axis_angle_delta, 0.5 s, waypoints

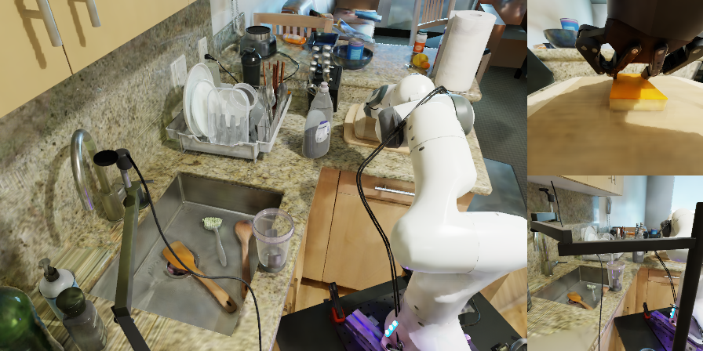R 784 -486 207, 59 -42 -69, -59 -81 -1, 55. Camera -304 493 961, 73 -26 -63, -33 -94 0

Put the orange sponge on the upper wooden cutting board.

position: -2.2 2.7 8.1; rotation: 0.00 0.21 0.98 2.0; gripper: 8.5
